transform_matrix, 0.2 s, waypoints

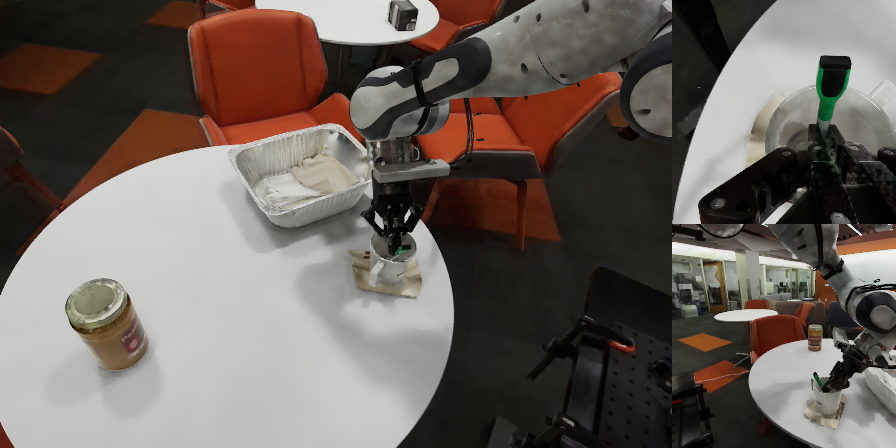R 562 -96 89, -42 42 -80, 71 70 -1, 9. Camera 424 477 729, 30 -63 -72, -86 -51 8
matrix: -0.563 0.712 -0.421 0.562 0.575 0.702 0.419 -0.096 0.594 -0.006 -0.805 0.089; gripper: 0.009

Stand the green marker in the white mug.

matrix: -0.566 0.712 -0.417 0.564 0.574 0.703 0.421 -0.096 0.592 -0.001 -0.806 0.087; gripper: 0.000
